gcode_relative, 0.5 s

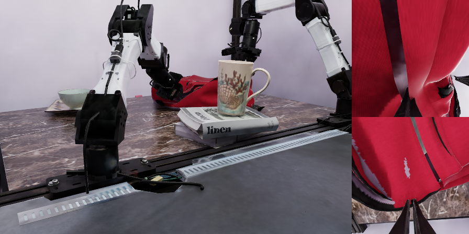R 403 -326 132, -2 22 -98, 99 -16 -6, 9. L 450 -54 44, 25 -73 -64, 7 -64 76, 0. Camera -552 563 269, 83 -49 -25, -51 -86 -1

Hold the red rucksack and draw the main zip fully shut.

T1 G91 G1 X0.0 Y0.0 Z0.0 A0.0 B0.0 C0.0 S0.0
T2 G91 G1 X-0.3 Y0.2 Z2.3
